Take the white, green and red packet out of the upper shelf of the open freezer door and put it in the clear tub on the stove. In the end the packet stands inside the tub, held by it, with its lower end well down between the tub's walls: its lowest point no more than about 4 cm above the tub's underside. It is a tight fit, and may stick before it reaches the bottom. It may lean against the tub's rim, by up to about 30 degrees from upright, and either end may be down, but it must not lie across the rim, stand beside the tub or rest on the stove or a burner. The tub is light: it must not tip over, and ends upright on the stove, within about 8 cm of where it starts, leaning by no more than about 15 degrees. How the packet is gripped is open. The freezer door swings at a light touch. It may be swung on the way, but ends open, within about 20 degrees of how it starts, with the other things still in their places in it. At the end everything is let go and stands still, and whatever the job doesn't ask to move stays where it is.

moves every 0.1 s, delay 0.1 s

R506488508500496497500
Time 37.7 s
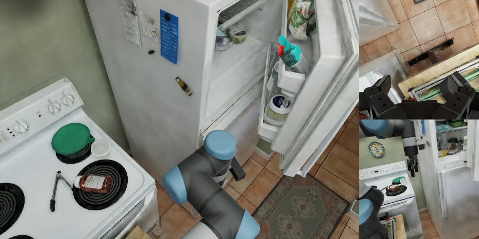C550 R526695334499600499539500408085

R511476516500491494500
R520457528500484490500
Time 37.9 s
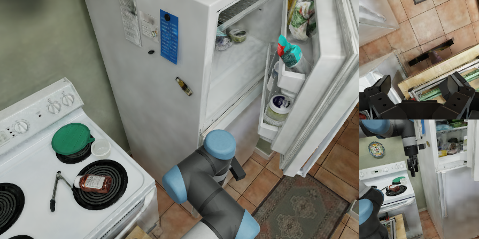C550 R526694334499600499540499408085

R527442538500479487500
R533429546500474484500
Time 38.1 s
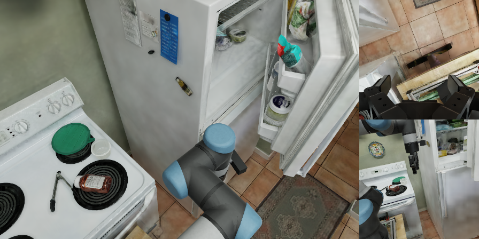C550 R529690337503600499545498411085

R537422552500471482500
R539417555500470481500
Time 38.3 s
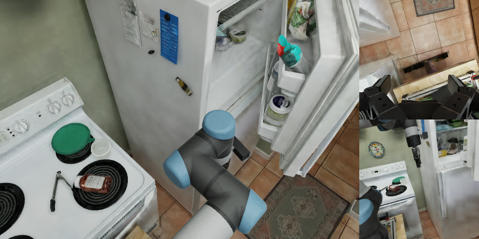C550 R532682342509600500553495416085

R539415556500469480500
R540414557499469480500
